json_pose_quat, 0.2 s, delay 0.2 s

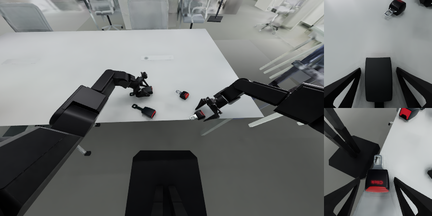R 449 -199 20, -28 65 -71, 92 40 0, 79. L 628 125 19, 12 -70 -70, -99 -16 0, 80. Base. Camera 218 27 492, 50 0 -87, 0 -100 0
{"right": {"position": [0.449, -0.199, 0.020], "rotation": [0.319, -0.509, -0.772, -0.208], "gripper": 0.079}, "left": {"position": [0.628, 0.125, 0.019], "rotation": [0.250, 0.703, -0.597, 0.296], "gripper": 0.080}, "base": [0.000, 0.000, 0.000]}

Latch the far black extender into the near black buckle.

{"right": {"position": [0.449, -0.198, 0.020], "gripper": 0.038}, "left": {"position": [0.630, 0.126, 0.018], "rotation": [0.248, 0.705, -0.595, 0.296], "gripper": 0.038}}
